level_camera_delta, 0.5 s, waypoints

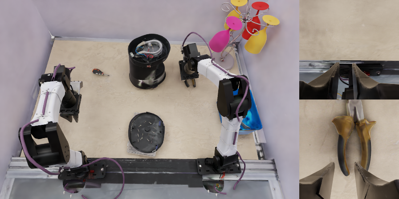R 247 910 616, 3 89 46, 98 -10 14, 34. L -290 838 337, 0 100 -1, 100 0 2, 19. Camera 956, 4 88 46, 100 -5 0

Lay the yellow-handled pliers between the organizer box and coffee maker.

R495529512505501500501 L500500500500500500501
